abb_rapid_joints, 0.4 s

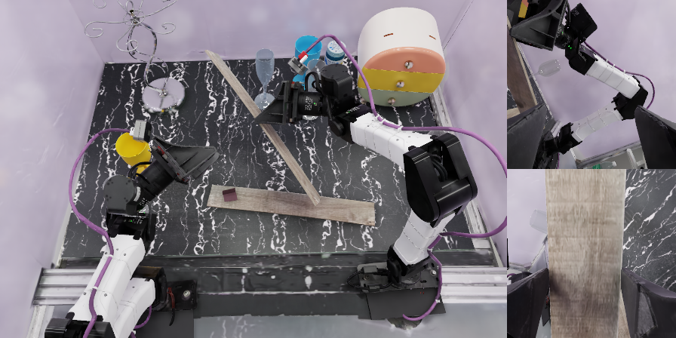R joints 22 99 66 17 -48 38, 373 -2 220, 31 93 -20, 57 -35 -74, 69. L joints -10 47 22 45 44 -85, 225 123 312, 56 -79 24, -40 -1 92, 89. Camera -174 47 962, 47 -1 -88, -8 -100 -3
T_ROB_R: MoveAbsJ [21.8,99.4,66.4,17.1,-48.5,37.7], vmax, fine, tool0;
T_ROB_R: g_MoveTo 68.8;
T_ROB_L: MoveAbsJ [-9.5,47.3,21.9,45.0,44.0,-84.7], vmax, fine, tool0;
T_ROB_L: g_MoveTo 89.5;

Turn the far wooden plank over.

T_ROB_R: MoveAbsJ [22.5,93.6,53.3,46.2,-38.2,63.8], vmax, fine, tool0;
T_ROB_R: g_MoveTo 49.8;
T_ROB_L: g_MoveTo 90.0;
